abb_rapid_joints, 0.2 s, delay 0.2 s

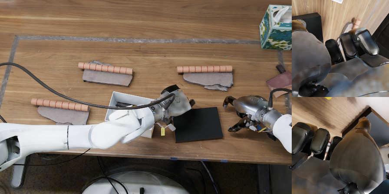R joints -78 -64 7 -104 -25 18 16, 453 -314 53, -3 25 -97, -99 -14 0, 74, tips -29 -126 242, -27 -212 243, -3 -143 149, 20 -139 146, 38 -145 136. L joints 8 33 89 -115 61 26 -30, 460 -134 75, 26 -5 -96, 73 -65 23, 74, tips -29 121 243, -29 208 243, -4 148 149, 15 150 144, 34 154 132. Camera -6 -53 1114, 44 2 -90, 5 -100 0
T_ROB_R: MoveAbsJ [-77.7,-64.3,6.7,-104.3,-24.9,17.6,16.0], vmax, fine, tool0;
T_ROB_R: g_MoveTo 74.3;
T_ROB_R: Set_thumb [-29.0,-125.6,242.4];
T_ROB_R: Set_index [-26.9,-212.1,242.6];
T_ROB_R: Set_middle [-3.0,-143.2,148.9];
T_ROB_R: Set_ring [20.3,-139.4,146.0];
T_ROB_R: Set_little [37.8,-145.5,136.5];
T_ROB_L: MoveAbsJ [7.7,32.6,89.5,-115.5,60.8,26.3,-29.7], vmax, fine, tool0;
T_ROB_L: g_MoveTo 73.5;
T_ROB_L: Set_thumb [-28.8,121.3,243.5];
T_ROB_L: Set_index [-29.5,207.6,243.5];
T_ROB_L: Set_middle [-4.4,148.3,149.5];
T_ROB_L: Set_ring [14.9,149.7,143.8];
T_ROB_L: Set_little [33.7,153.7,132.1];

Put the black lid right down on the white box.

T_ROB_R: MoveAbsJ [-77.0,-64.0,5.6,-103.6,-25.4,17.9,15.7], vmax, fine, tool0;
T_ROB_R: g_MoveTo 76.9;
T_ROB_R: Set_thumb [-28.9,-125.7,242.4];
T_ROB_R: Set_index [-26.8,-211.7,242.7];
T_ROB_L: MoveAbsJ [8.9,31.9,89.9,-113.0,61.2,26.1,-28.0], vmax, fine, tool0;
T_ROB_L: g_MoveTo 77.1;
T_ROB_L: Set_thumb [-28.8,121.4,243.5];
T_ROB_L: Set_index [-29.4,207.5,243.5];
T_ROB_L: Set_middle [-4.3,148.2,149.5];
